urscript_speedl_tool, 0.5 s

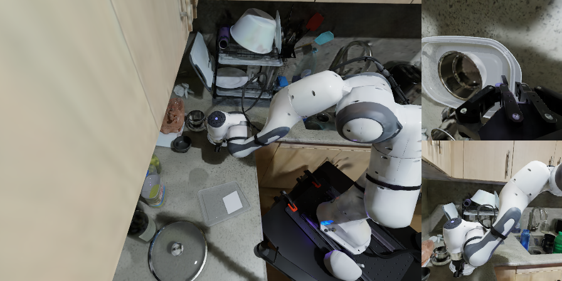R 52 807 597, 9 93 36, -22 37 -90, 15. Camera 844, 0 79 61, 100 0 0

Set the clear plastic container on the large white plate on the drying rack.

speedl(in_tool([0.001, -0.009, -0.020, -0.01, 0.00, 0.00]), a=5)
rq_move(255)
